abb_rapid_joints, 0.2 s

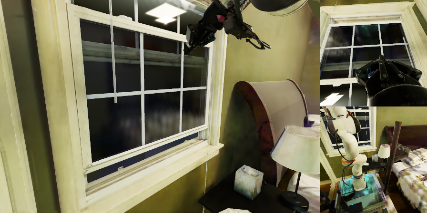R joints -2 -23 10 -108 -5 138 15, 591 93 774, 78 1 -62, 4 100 6, 0. Camera 218 551 684, 74 -65 -20, -66 -75 1
MoveAbsJ [-1.7,-23.1,10.0,-108.2,-5.1,137.5,15.3], vmax, fine, tool0;
g_MoveTo 0.0;

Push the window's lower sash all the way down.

MoveAbsJ [-1.7,-17.7,8.2,-99.3,-5.5,143.8,10.4], vmax, fine, tool0;
